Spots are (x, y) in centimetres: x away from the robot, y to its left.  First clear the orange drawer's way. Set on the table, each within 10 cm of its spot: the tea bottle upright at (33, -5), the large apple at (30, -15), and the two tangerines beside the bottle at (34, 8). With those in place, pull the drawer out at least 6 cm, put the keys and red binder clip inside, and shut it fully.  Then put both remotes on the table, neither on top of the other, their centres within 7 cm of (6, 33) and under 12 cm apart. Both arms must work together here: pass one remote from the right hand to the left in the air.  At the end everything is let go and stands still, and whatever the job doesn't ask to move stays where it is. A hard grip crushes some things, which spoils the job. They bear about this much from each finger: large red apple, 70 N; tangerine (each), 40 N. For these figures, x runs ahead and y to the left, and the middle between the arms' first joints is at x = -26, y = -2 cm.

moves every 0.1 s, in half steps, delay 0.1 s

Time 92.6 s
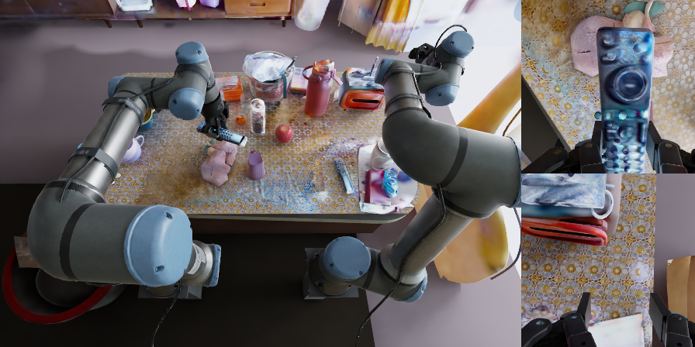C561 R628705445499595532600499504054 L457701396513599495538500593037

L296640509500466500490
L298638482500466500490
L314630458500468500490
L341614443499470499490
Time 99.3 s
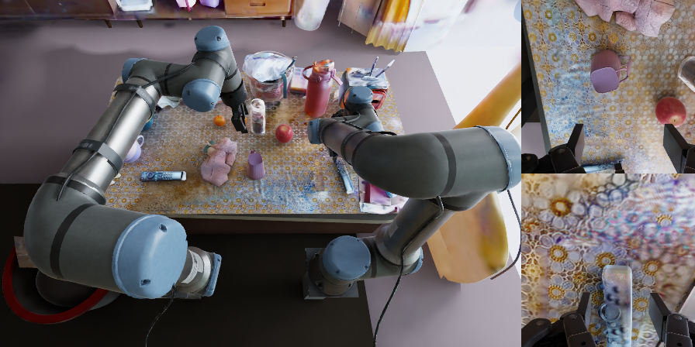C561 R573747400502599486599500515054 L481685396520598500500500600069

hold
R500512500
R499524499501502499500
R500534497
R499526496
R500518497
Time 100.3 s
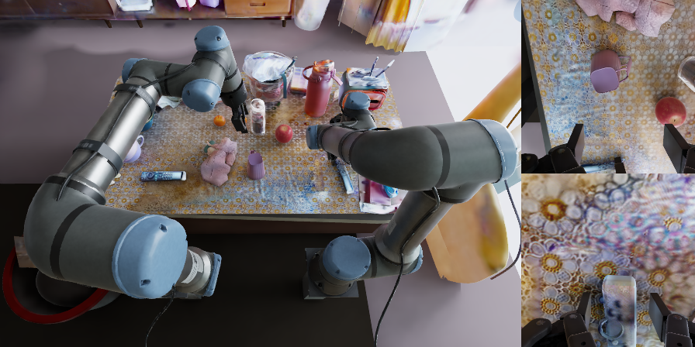C561 R573753400503599487599499515054 L481685396520598500500500600069

R501504499499500501460
R501502499500500500460
R500500500500500500462
R500502500500500500470
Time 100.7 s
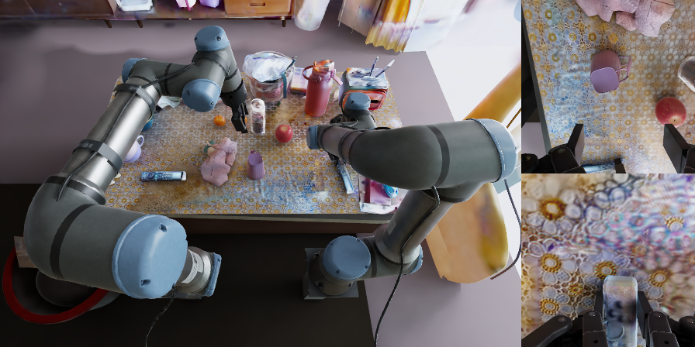C561 R573754399502599487599500515030 L481685396520598500500500600069

R499502499500500500470
R499502499500500500470
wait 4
R500480497
R500460497
R484434498500512500490
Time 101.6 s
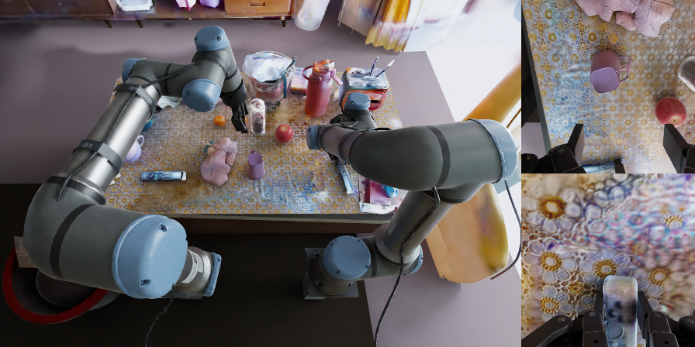C561 R573752399503599486599499515030 L481685396520598500500500600069

R469424500500522500490
R450432501501536501490
R445448501501540501490
R439460498501544501490
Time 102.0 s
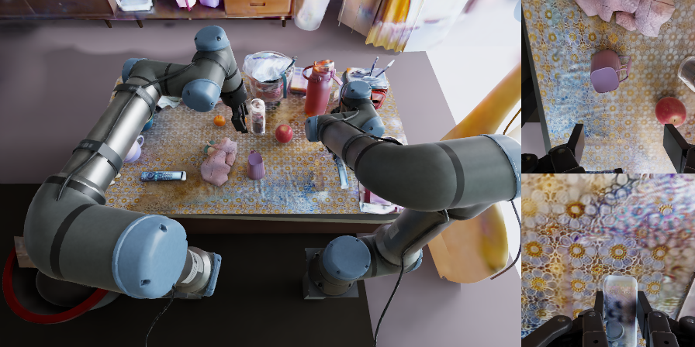C561 R568740399500599486600500499030 L481685396520598500500500600069

R439460498500542500490
R441458496500542500490
R441458499500542500490
R439458498501544501490
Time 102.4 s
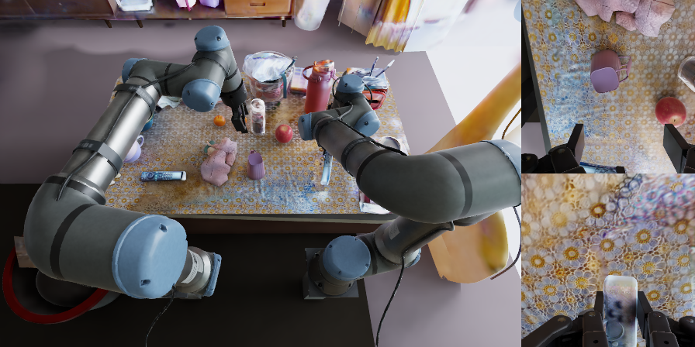C561 R557733398497599487596499472030 L481685396520598500500500600069

R439460498501544501490
R441460496500542500490
R442458498500542500490
R439458498500542500490
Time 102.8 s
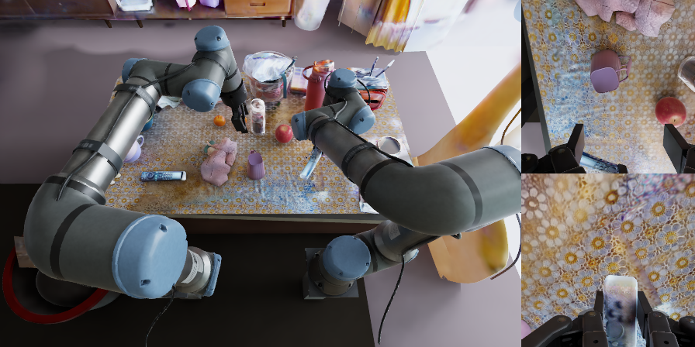C561 R546726398493599488585500447030 L481685396520598500500500600069

R439458498501544501490
R439460498500544500490
R442460498500544500490
R439460498500542500490
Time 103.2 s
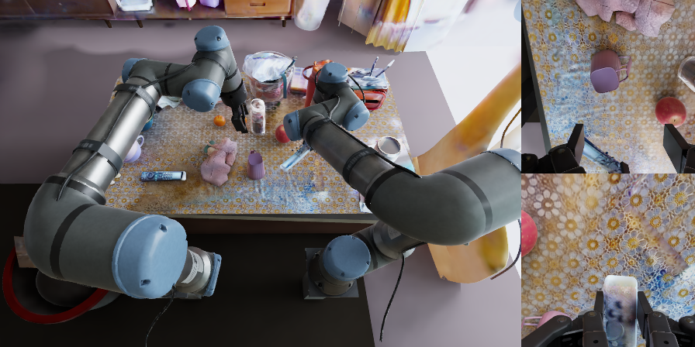C561 R535719397490599491566500425030 L481685396520598500500500600069

R439458498501542501490
R439458498501542501490
R441458496501544501490
R441460496499544501490
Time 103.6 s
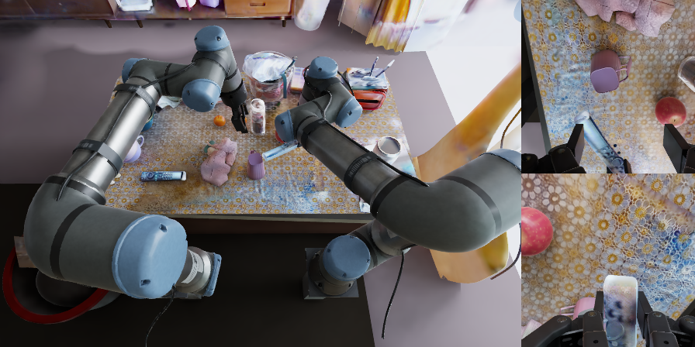C561 R524712397488599494544500410030 L481685396520598500500500600069

R441458496500544500490
R442458498500542500490
R442458498501542501490
R449452499500538500490
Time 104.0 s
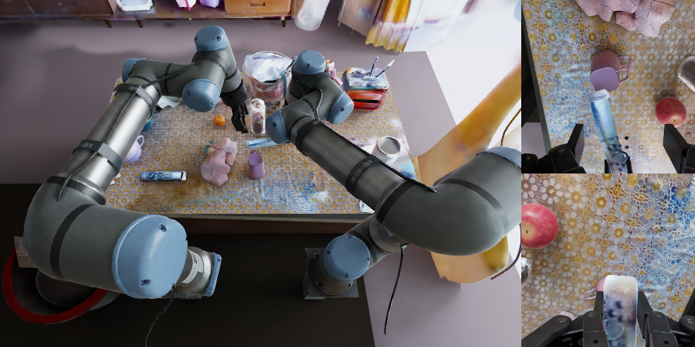C561 R513704396487599498517500401030 L481685396520598500500500600069

R453442498500532500490
R473432498500518500490
R490432498501508501490
R500438500
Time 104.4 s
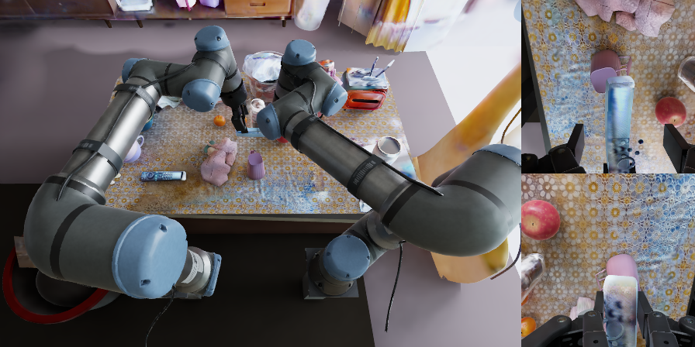C561 R506694396486599500500500400030 L481685396520598500500500600069

R500446500
R500468500
R500486500
hold
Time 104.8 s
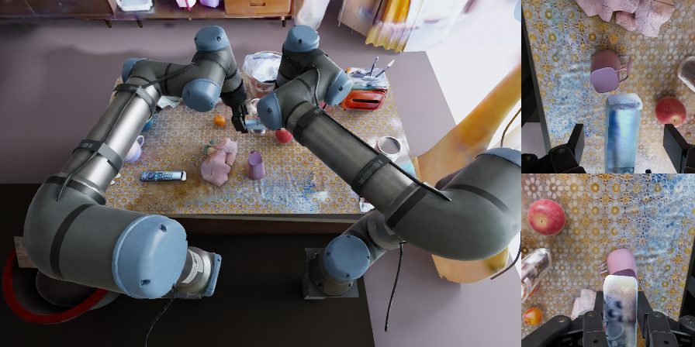C561 R506686396486599501499500400030 L481685396520598500500500600069

hold
L500500500500500500460
L500500500500500500460
L500500500500500500460
